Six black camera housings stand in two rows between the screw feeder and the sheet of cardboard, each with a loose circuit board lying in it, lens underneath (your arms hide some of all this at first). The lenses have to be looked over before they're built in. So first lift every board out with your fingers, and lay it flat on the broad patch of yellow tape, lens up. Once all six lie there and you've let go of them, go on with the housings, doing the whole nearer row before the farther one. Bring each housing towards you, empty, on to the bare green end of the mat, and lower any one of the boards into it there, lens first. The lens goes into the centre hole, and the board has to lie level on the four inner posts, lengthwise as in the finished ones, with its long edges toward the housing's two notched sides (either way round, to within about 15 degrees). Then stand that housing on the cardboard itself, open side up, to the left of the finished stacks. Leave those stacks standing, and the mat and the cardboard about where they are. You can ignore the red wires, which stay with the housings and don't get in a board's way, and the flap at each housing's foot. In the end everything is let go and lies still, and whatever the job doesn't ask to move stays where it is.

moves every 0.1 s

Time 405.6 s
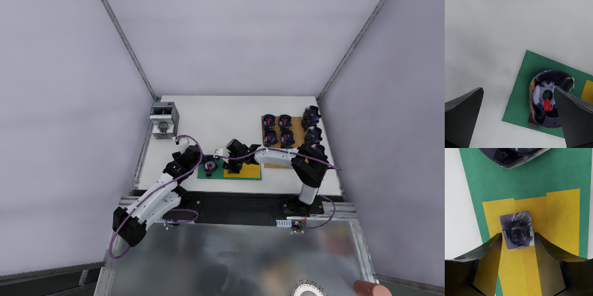C562 R502733341447585506516503599040 L453714350488565575593481531087

hold
R500500500500500500466
R500500500500500500466
R500500500500499500476
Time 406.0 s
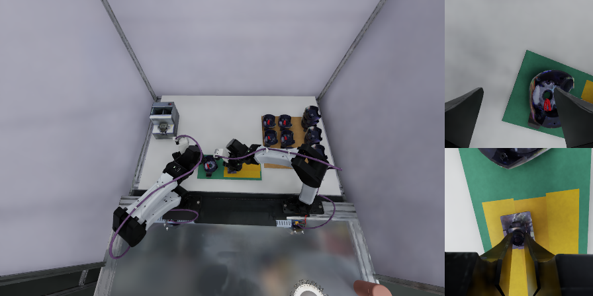C562 R502733341447585506516503599015 L453714350488565575593481531087

R500500500500499500492
R500500500500500500492
R500500500499500500492
hold
hold
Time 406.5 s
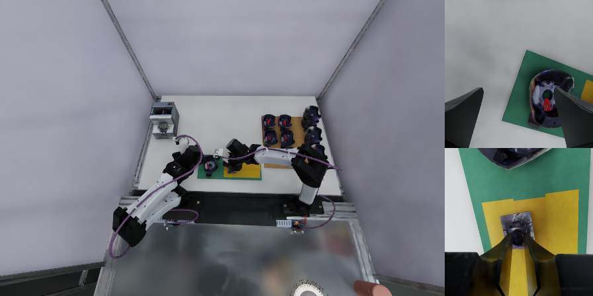C562 R502732341447585506516503599015 L453714350489565575593481531087

hold
hold
R503494498499500498490
R505487496498500498490
R505470496497500498490
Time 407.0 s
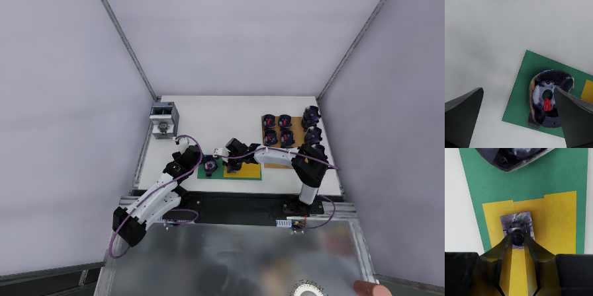C562 R502731342448585506516503599015 L453714350489565575593481531087

R505456494497500499490
R506448497491504506490
R508443499486509513490
R514450502478515519490 L509497501500502494500
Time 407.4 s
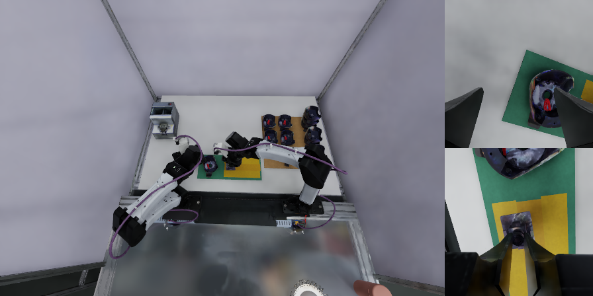C562 R501719343444582503518509598015 L453714350489565575593481531087

R518458507473521522490 L518494502500505489500
R517464506469523524490 L535486504500509477500
R516469503467523526490 L551477507501512467500
R515471500467522527490 L564467510503515458500
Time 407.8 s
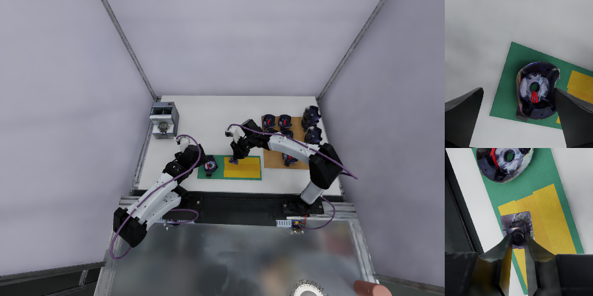C562 R507711349429570499537538585015 L460714349503567574591468526087

R514470501467522528490 L572458513505516452500
R513467504469521529490 L575453514506517449495
R512464505470521530490 L576450514507518448495
R512463506471521530490 L573451512507518449494
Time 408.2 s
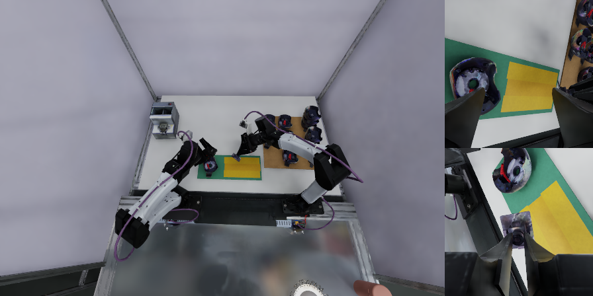C562 R512707353415553502544569558015 L477705354537555575572432515083

R512463506471521530490 L570457508506518451500
R512462506473520529490 L562461505505517455500
R513463507474519528490 L557459504506516458500
R513463507476518526490 L551456503507515461500
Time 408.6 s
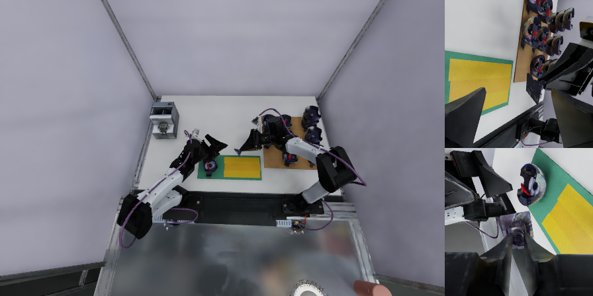C562 R516701357407534511536590526015 L493701357561539569544411511081

R514464507477518526490 L548454500509515462500
R515466506477518525490 L542457499509514465500
R516467506478518524490 L537460497509513468500
R515470505480516521490 L531463496508511472500
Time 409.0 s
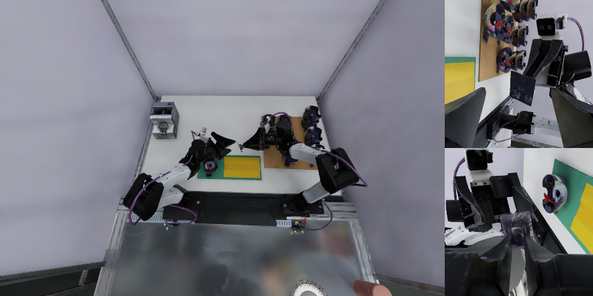C562 R520697360405520523520598497015 L505697360574520564520402508081

R513472505483514519490 L525465494508510476500
R511477504488512515490 L518470492507508481495
R511482504491510511490 L512475492506507485495
R510486502494508508490 L508481491505506489500
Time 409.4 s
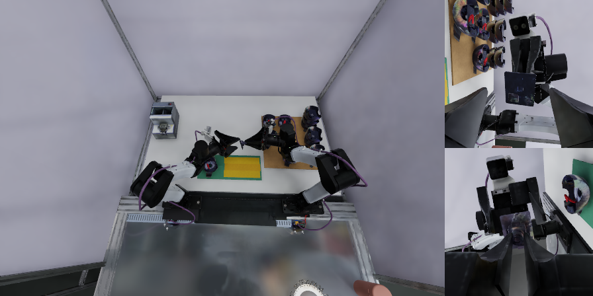C562 R522692362405513529508598482015 L510693361578507562505400505076

R509489501496507506490 L505486491504506493500
R508492499498505504490 L503490491504506495500
R507494498500504503490 L502491491504505496500
R506495498501504502490 L502493491504505497500
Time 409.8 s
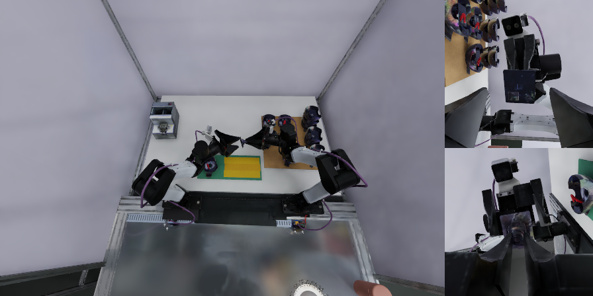C562 R522691362406511531504598478015 L511691361579504562502400505076

R506496498501504501490 L502493491504505497500
R506496498501503501490 L502494491503505498500
R504496500 L501496492503504498500
R502499501 L501498494502503499500
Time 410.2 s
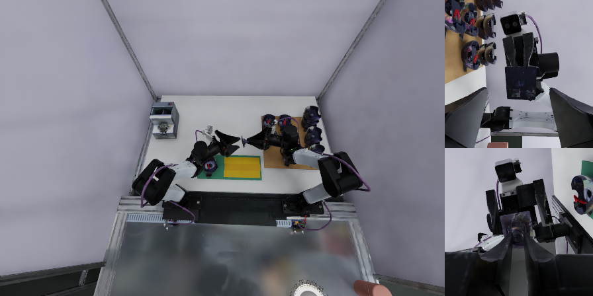C562 R524689362406509534502598480015 L511690359581501559500400502076

R500502500 L500499496
R499503499
R499503500
R499503500
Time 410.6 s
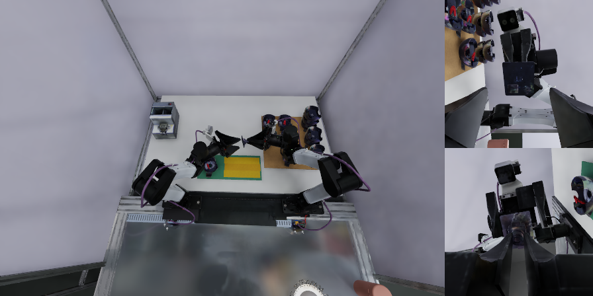C562 R524690362406509534502598480015 L511689358582500558499400501076

R499502500
R499502500
R499502500
R499502500
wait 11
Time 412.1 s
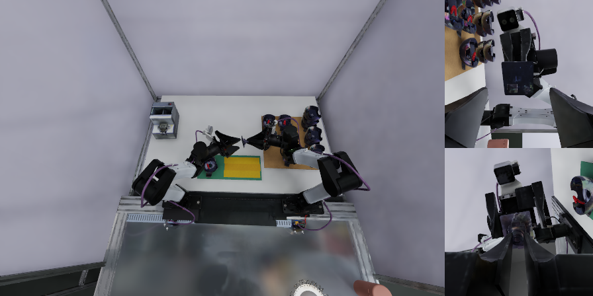C562 R524690362406510534502598479015 L511690358582500558499400501076

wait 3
L507499502500501500500
L514499505500502500500
L519498506500503500500
L521492508501503499500
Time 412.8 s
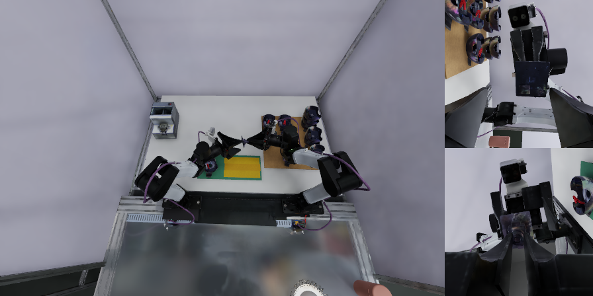C562 R524690362406510534502598479015 L514694358583505556502400505076

L517483509503502498500
L513481509504501497500
L509485508503500498500
L507488507503500498500
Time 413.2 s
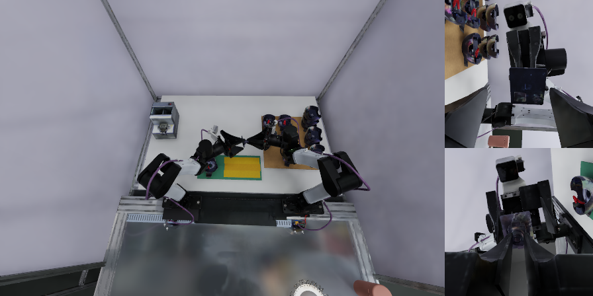C562 R524690362406510534502598479015 L517692359584504554502400505076

L506488506503500498500
L505487506503500498500
L505486506503500497500
L505485506503500497500
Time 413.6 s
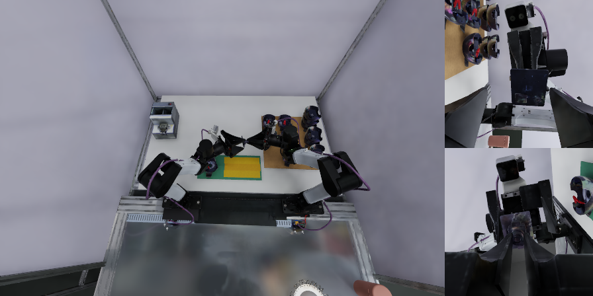C562 R524690362406510534503598479015 L518692359584504554502400505076

L504487505503500498500
L502491502
L501496500
hold
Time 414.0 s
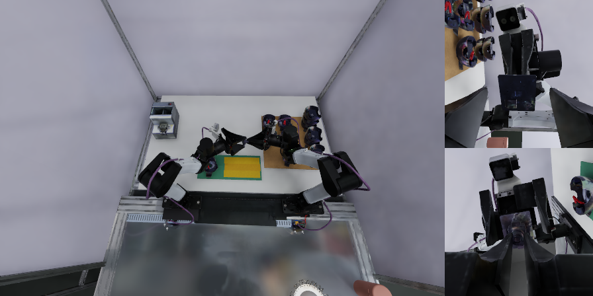C562 R524690362406510534503598479015 L518690360584502554501400503076

hold
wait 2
L499499500500500500460
L499499500500500499460
L499498500501500499462
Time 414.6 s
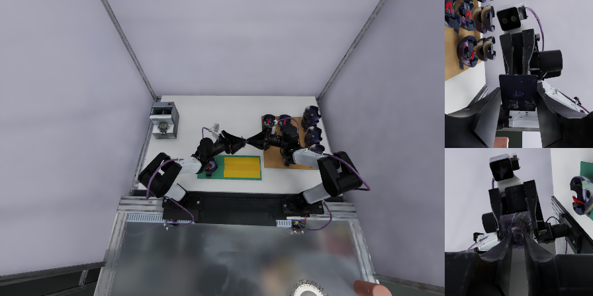C562 R524690362406510534503598479015 L519690360584502554501400503041

L499498500501500499488
L499498500501500499488
L499498500501500499488
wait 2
R500500500500500500518
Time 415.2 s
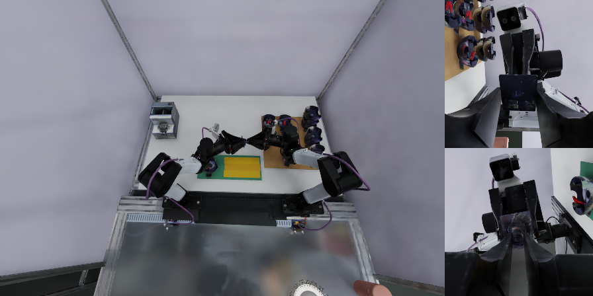C562 R524690362406510534503598479015 L519690360584502554501400503040

R500500500500500500518
R500500500500500500517
hold
L500503500
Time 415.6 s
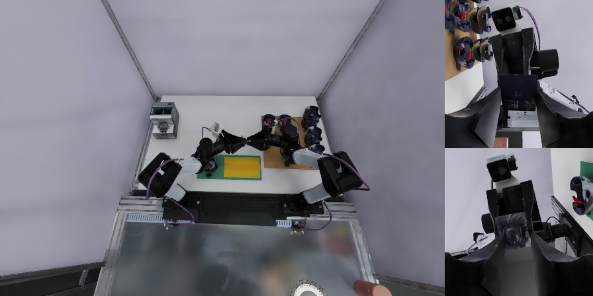C562 R524690362406510534503598479032 L519688360584500554499400501040

L500505500
L500505500
R509501501 L492509497497500503490
R518503502498499499500 L485513496496500506490
R520507502501500493500 L478520494494499512490
R518512499503500487500 L475525492493498518490
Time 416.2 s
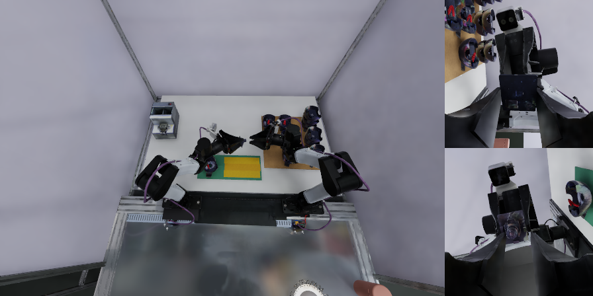C562 R528692364408513536505597478032 L515689361583503556503400502040

R508512493508499479510 L475528489493498523490
R503508490513498474510 L474535487491498526490
R501509491518499468515 L471540488490497530490
R500515490520500463508 L469541490490496532490
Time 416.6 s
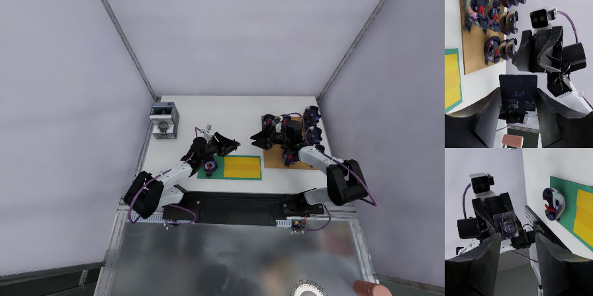C562 R529693363412528539527596491046 L508693357579521558522403506040

R499522489520501458514 L466538492491495534490
R502524490521502456509 L463535492492494536490
R505523493522502455514 L456537491491493540490
R508520495523503456509 L450540488490492544490
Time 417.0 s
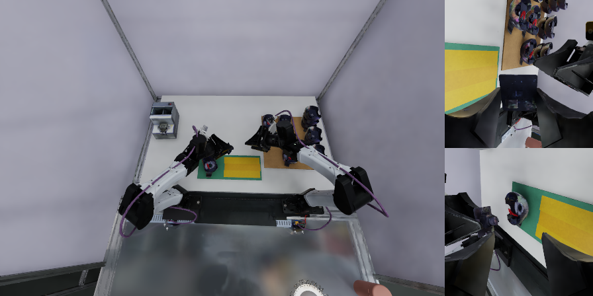C562 R526698360426550545560579510061 L499699355566545560549413512040

R509517497523504456514 L445541486490491547490
R510514498524504457509 L441541484490491550490
R509509499524504458513 L440539482491491550490
R509507500524504460508 L440535482491492550490
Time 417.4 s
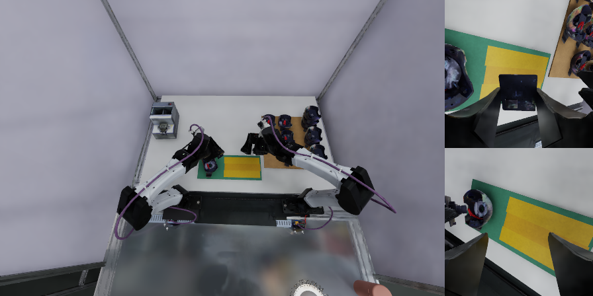C562 R524702356447563556584547527077 L487707353538570561577440521040

R509506502521505465510 L446535484491493545490
R509509503517505470506 L452534486490494541490
R510508504513505476506 L463532489489495534490
R509504504510504482500 L473529492489497528490
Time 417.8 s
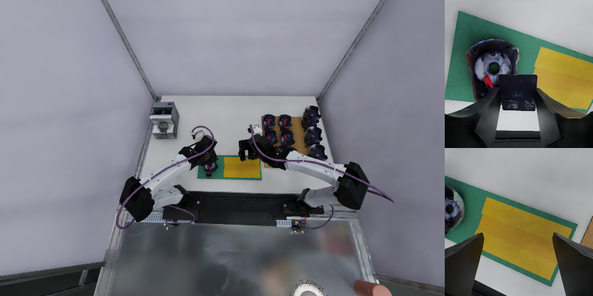C562 R523706354464566566593518533086 L477717350509583554591471529040

R507499504508503488500 L481529495488498523490
R505497503506502493500 L486529496487499519490
R504497502504502495500 L489524497488499516490
R503497502503502497500 L491519497490500514490
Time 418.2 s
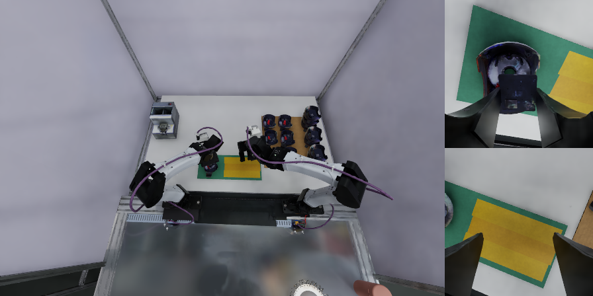C562 R524706355469565570594510533086 L476726350496590544594489531040

R502497501502502498500 L492511497493500511490
R501497501 L491506497495500509490
R501497501 L491503496496500507490
R501498500 L491500496497500506490
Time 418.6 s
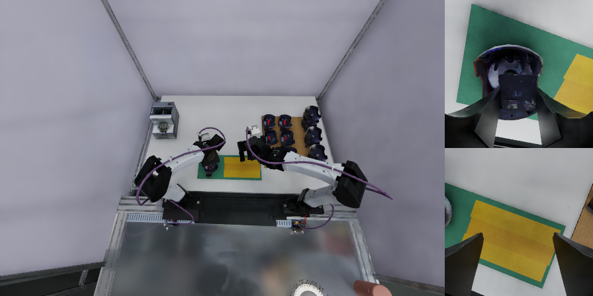C562 R524705355470564571594509532086 L476729350493591540595494531040

L491499496498499506490
L491499496498499506490
L491499496498499506490
L491499496498499506490
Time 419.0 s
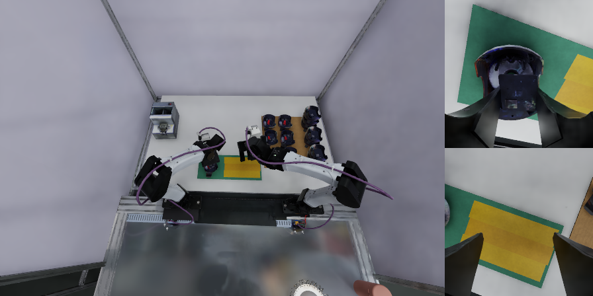C562 R524705355471564571595507531086 L475729350492591540595495532040

L492499496498499505490
L493500495498500504490
L495501496498500503490
L498501497
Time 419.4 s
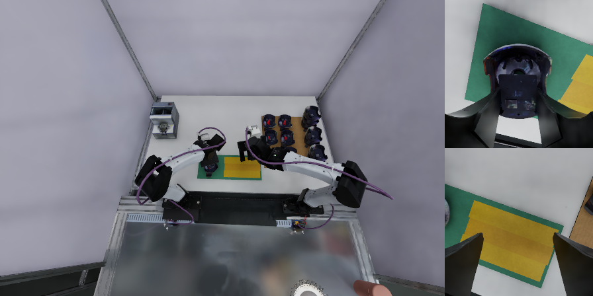C562 R525705355471564571595507531086 L473728349488591539595499532040

hold
hold
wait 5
L501503502
L500506503499500500490
